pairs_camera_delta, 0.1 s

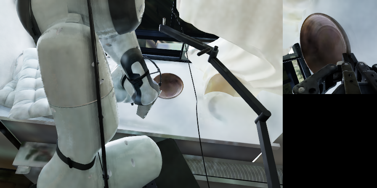R 64 1 1014, 58 5 81, -49 82 30, 7. Camera 849, 0 -64 -77

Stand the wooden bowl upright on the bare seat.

position x=-26 y=-16 z=+17 rotation rx=-2.4 ry=-7.8 rz=-3.4 grip=-7
